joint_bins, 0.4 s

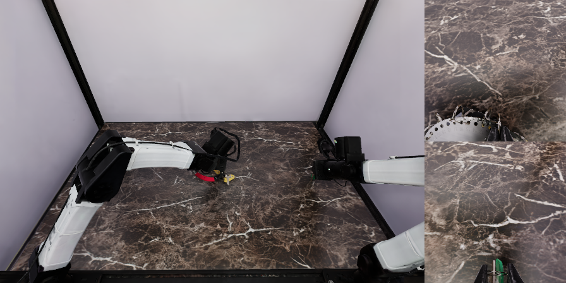R joints 2 83 35 2 -2 -2, 363 -395 58, 68 3 -73, 3 -100 -1, 20. L joints -54 132 101 -19 -32 -32, 417 -11 62, 74 -12 -66, -16 -99 1, 2. Camera -171 2 656, 76 0 -65, -1 -100 0

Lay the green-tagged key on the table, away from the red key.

127 128 125 134 126 126 49 131 139 145 116 125 120 0
